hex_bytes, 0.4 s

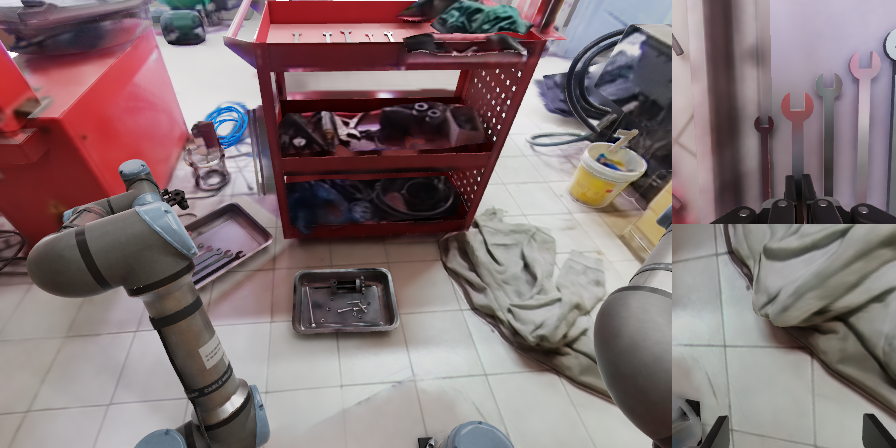R 691 688 352, -38 93 -1, 92 38 3, 88. L -560 892 759, 1 100 1, 68 0 -74, 8. Camera 959, 1 73 69, 100 -1 0

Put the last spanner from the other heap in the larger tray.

8008008008008008000007FC8028A4800800800FFF
